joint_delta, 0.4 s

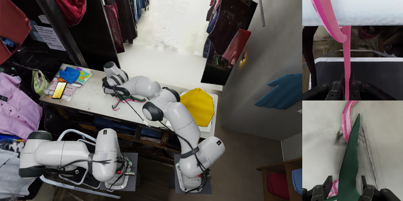R joints 38 59 12 -62 -11 119 5, 541 306 29, -2 1 -100, 69 -72 -2, 56. L joints 96 68 -10 -122 -5 207 25, 55 751 -245, 11 31 -95, 96 -29 2, 9. Camera -171 -3 1184, 50 3 -87, 3 -100 -1

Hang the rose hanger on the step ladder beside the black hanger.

R507518492520492502504501 L479521511531480489495491
